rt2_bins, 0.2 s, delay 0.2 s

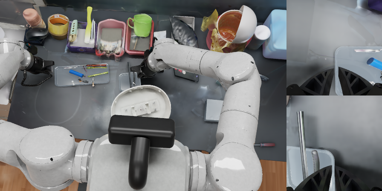R 389 40 26, -6 38 -92, 17 -91 -39, 4. L 378 447 49, 15 -21 -97, 18 -95 24, 17. Camera -2 -8 1165, 26 2 -96, 9 -100 0

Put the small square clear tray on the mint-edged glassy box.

0 128 128 128 128 128 128 255 128 128 128 128 128 128 203
